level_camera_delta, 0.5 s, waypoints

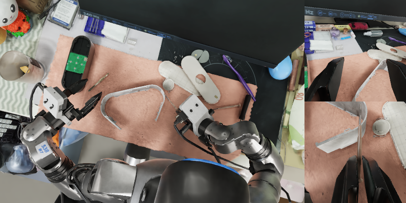R 81 669 10, -53 75 39, 72 15 68, 7. L -155 586 67, 68 27 68, 73 -25 -63, 52. Camera 765, 0 100 6, 100 0 0

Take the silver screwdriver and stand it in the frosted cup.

R427449570554452509493 L561498514462527447479
